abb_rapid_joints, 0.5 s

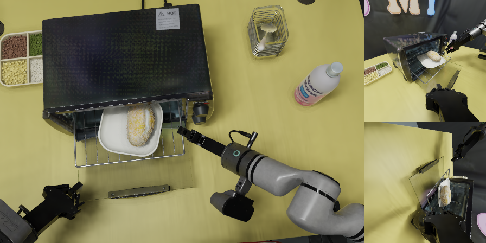R joints 11 103 -131 -117 -157 -49 84, 320 2 119, 50 59 -63, 22 62 75, 25. L joints 39 -93 88 106 80 58 -97, 217 255 106, 58 -53 -62, -68 -74 -1, 0. Camera 166 24 869, 24 -2 -97, -7 -100 0
T_ROB_R: MoveAbsJ [11.1,103.4,-131.3,-117.0,-156.6,-49.3,83.9], vmax, fine, tool0;
T_ROB_R: g_MoveTo 25.1;
T_ROB_L: MoveAbsJ [39.4,-93.1,88.2,106.2,80.4,58.4,-96.9], vmax, fine, tool0;
T_ROB_L: g_MoveTo 0.0;

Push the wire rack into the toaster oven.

T_ROB_R: MoveAbsJ [-9.9,104.2,-133.8,-116.1,-162.5,-30.5,77.5], vmax, fine, tool0;
T_ROB_R: g_MoveTo 32.7;
T_ROB_L: MoveAbsJ [39.5,-100.7,98.5,112.8,95.7,50.8,-105.0], vmax, fine, tool0;
